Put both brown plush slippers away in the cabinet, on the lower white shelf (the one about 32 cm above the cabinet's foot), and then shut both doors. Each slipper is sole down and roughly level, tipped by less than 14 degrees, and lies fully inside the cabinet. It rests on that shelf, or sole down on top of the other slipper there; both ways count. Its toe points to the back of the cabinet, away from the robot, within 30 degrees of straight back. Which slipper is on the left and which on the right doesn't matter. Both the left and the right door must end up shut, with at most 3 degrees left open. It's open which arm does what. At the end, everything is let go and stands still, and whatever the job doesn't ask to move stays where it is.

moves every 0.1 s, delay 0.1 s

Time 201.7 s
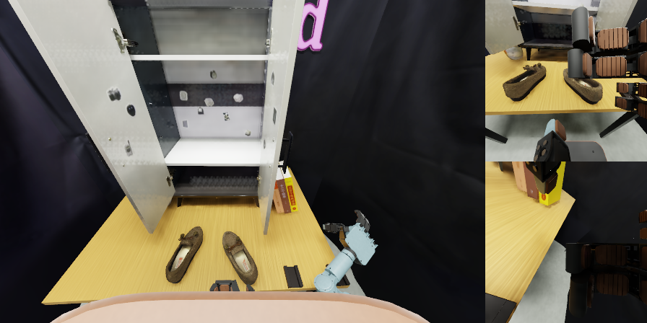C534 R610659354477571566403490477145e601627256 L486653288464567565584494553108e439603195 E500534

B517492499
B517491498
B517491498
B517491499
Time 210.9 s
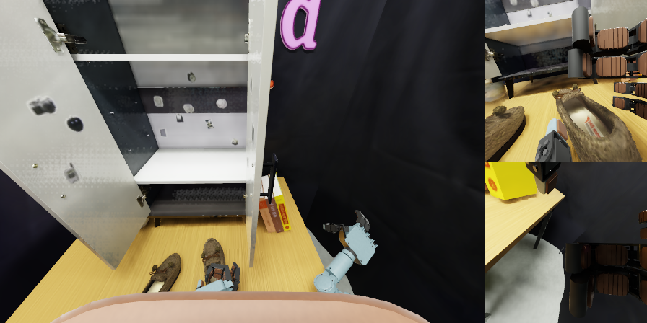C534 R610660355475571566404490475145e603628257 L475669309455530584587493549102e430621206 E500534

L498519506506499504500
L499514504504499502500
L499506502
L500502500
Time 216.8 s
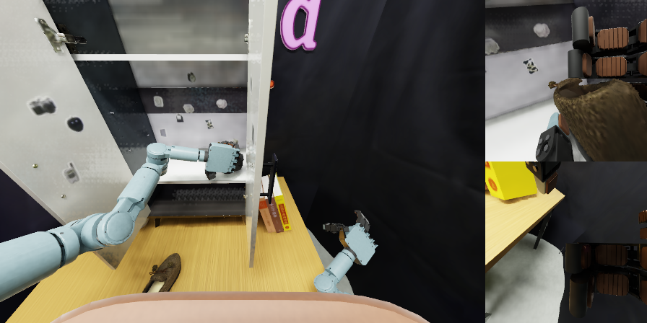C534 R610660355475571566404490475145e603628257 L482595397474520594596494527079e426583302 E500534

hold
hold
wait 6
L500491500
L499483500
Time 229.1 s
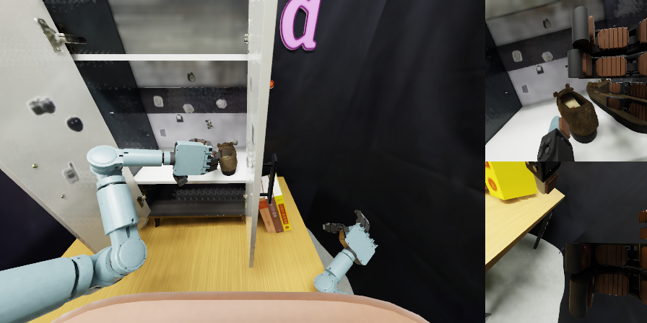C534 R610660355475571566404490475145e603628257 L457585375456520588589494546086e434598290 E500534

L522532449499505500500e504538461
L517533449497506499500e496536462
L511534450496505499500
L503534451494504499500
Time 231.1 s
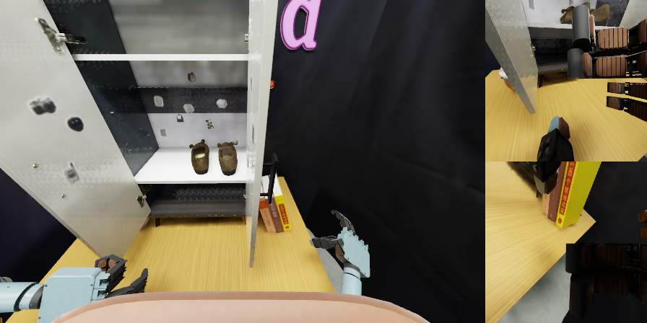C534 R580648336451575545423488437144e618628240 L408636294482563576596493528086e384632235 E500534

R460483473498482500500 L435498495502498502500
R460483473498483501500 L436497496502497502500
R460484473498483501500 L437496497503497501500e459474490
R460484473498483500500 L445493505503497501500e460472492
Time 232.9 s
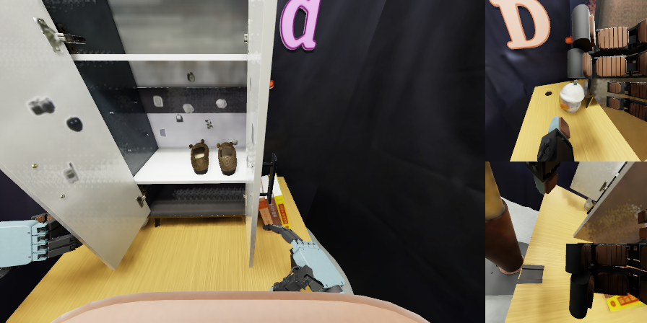C534 R524627300437576488493478403144e621627238 L357621321467550580591493541086e345605244 E500534

R479498499 L517499500
R481499499 L518500500
R483498499 L518500499
R483497498500499500500 L517499498
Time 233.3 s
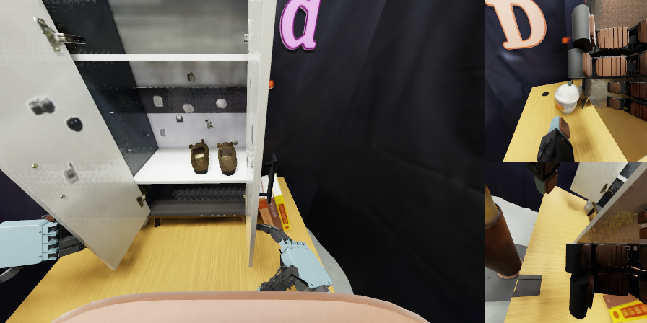C534 R516626300437576488492478403144e612630239 L364620321467550580591494541086e347609242 E500534

R479494499500497500500 L523499498500499500500
R476492500500496500500 L528499499
R472491503500496501500 L532499502501499500500
R469490506500496501500 L535499504501498501500
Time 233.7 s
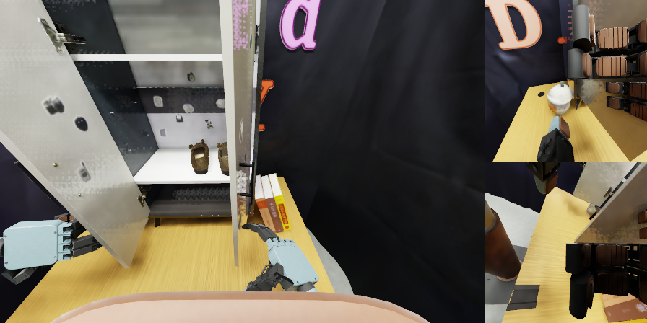C534 R507624300438577485497478403144e604631242 L375620321466550580590494543085e351613240 E500534

R469489510500496500500 L536499508
R469489513500495500500 L536498511500499500500
R470488517501495501500 L535498515
R484492511e489495519 L519499510e506504507
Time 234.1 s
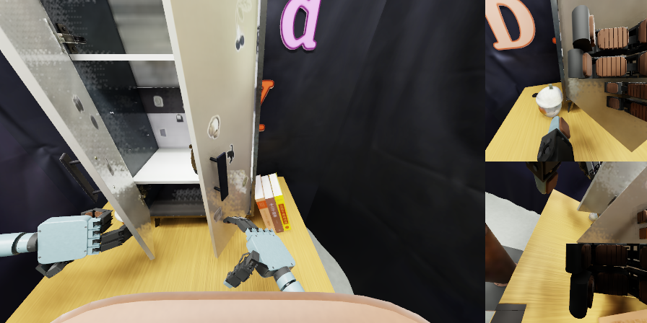C534 R493621304439577480504478403144e594630249 L391620325463550578589495545084e356617241 E500534

R497497503 L504498502
hold
hold
hold
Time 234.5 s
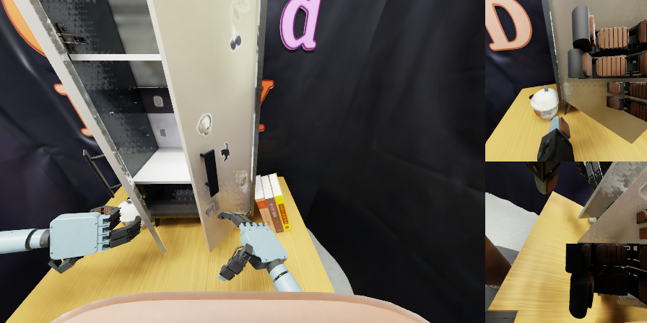C534 R491619306439577480505479402144e591629253 L394620326464550579589494545086e357618243 E500534

R497498505499497500500 L509501505500499500500
R494496511499495500500 L517501511500498499500
R495494518500492500500 L518499513
R496494522501489500500 L517498513501499500500
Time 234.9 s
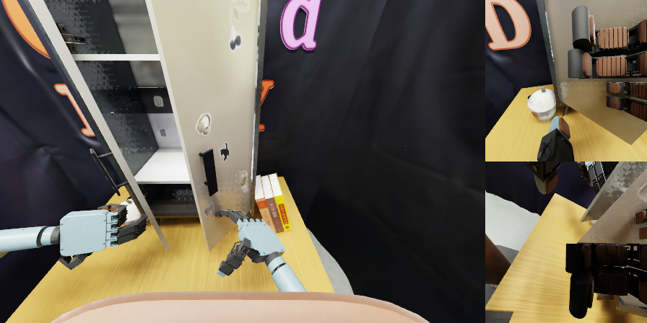C534 R489618309440576475511477403143e592627257 L398620329462550578588494547086e359619245 E500534

R497492526501490500500 L518498516
R497492526500491500500 L519498520500499500500
R494491525501494500500 L517497522
R492491525501497500500 L516497523501499500500
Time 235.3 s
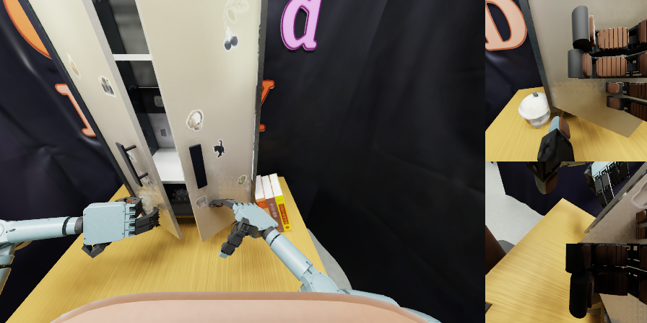C534 R487615319444576466526478406141e597622270 L406620337461550577587494548085e361619251 E500534

R492491523500497500500 L514498523
R494492523500497500500 L512498522500499500500
R496493521501497500500 L509497519
R497494518501497499500 L507497517
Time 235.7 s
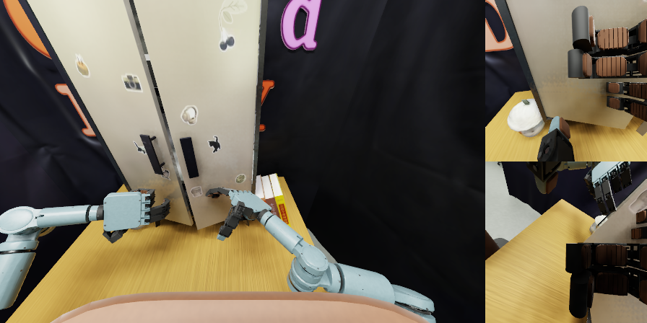C534 R484612329446576464531478407140e596617278 L411620347459550577587494550086e364618259 E500534

R498494516 L505498515500499500500
R499494514500498500500 L504498514
R500496511 L503499511
R500498509 L502499507
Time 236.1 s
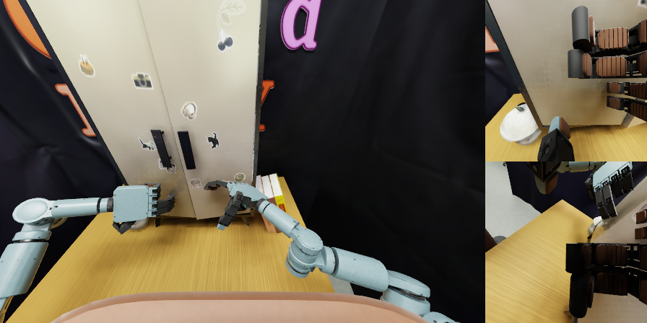C534 R482610336448576462534478409142e596613283 L413619353459550576586494551086e367617265 E500534

R500499505 L501499504
R500499503 L501499503
hold
hold
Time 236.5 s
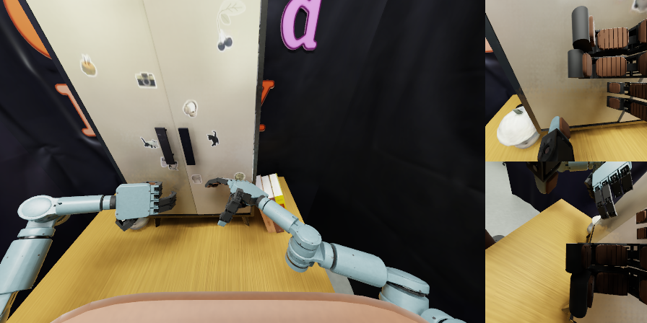C534 R483609338448577462534478409142e596612284 L414619355459550576586494551086e367616266 E500534

hold
hold
hold
R504500490 L496500490500499499506
R508500479 L493500479500499500506
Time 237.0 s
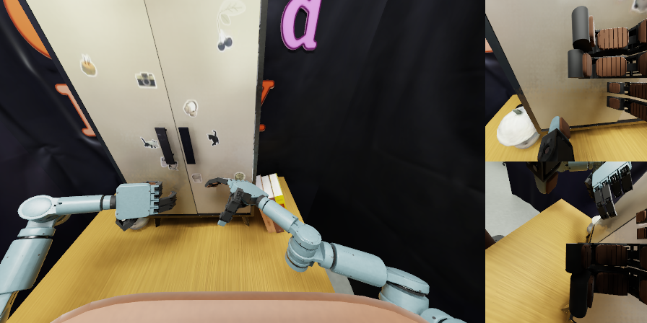C534 R483609337448576462534478409142e596613284 L414618354459550576586494551087e367617265 E500534

R511500469 L489502469500500501512
R514500463 L486501463500500500511
R515501461 L486503461500500500514
R515501461 L486503461500500501511
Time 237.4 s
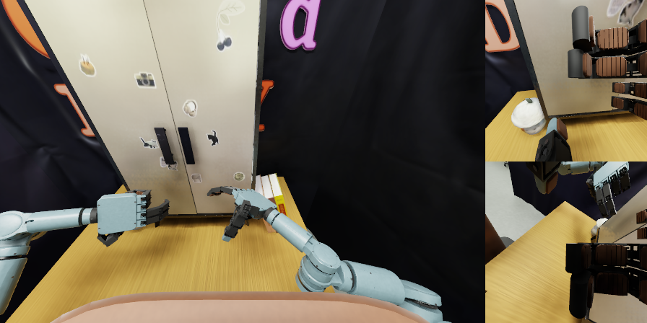C534 R488609323448576462534478409142e601617279 L409618341459550576586493551102e363619254 E500534

R512500468 L488502467499500500510
R509500475 L491502474499500500507
R504501487 L495502487
R501501497 L499501497
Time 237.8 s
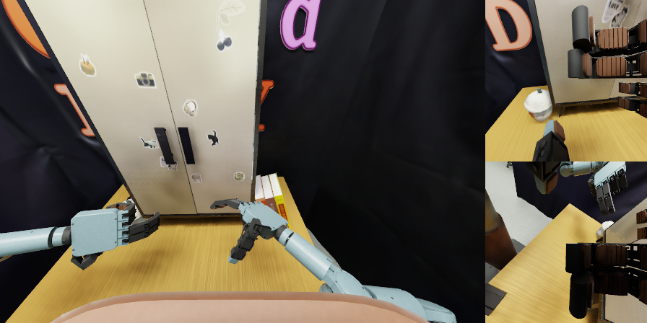C534 R493609311448576462534478409143e605621272 L405619328458550576586493551114e361621243 E500534

hold
hold
hold
hold
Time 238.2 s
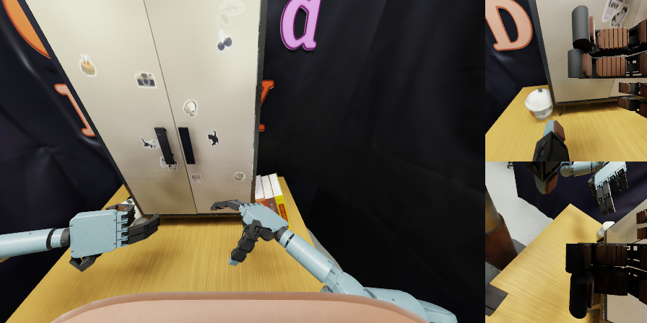C534 R493609311448576462534478409143e605621272 L405619327458550576586494551114e361621242 E500534

hold
hold
hold
hold
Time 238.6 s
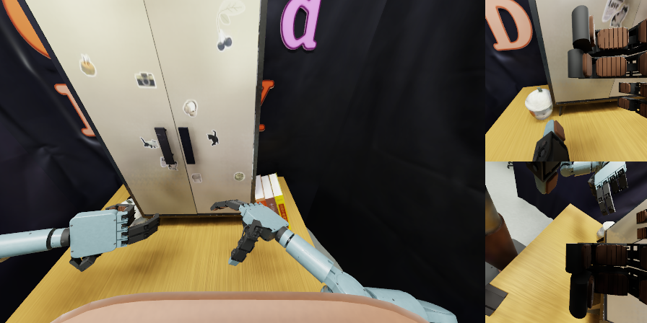C534 R493609311448576462534478409143e605621272 L405619327458550576586494551114e361621242 E500534

hold
hold
hold
hold
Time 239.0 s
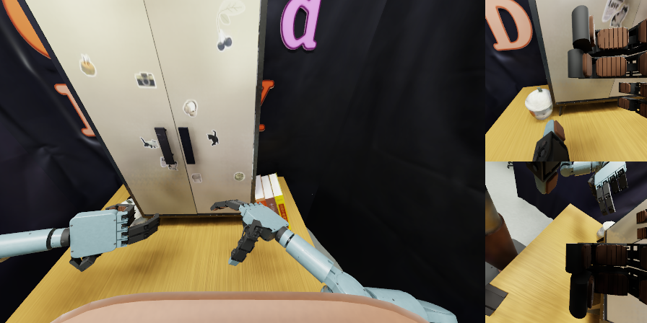C534 R493609311448576462534478409143e605621272 L405619327458550576586494551114e361621242 E500534

done
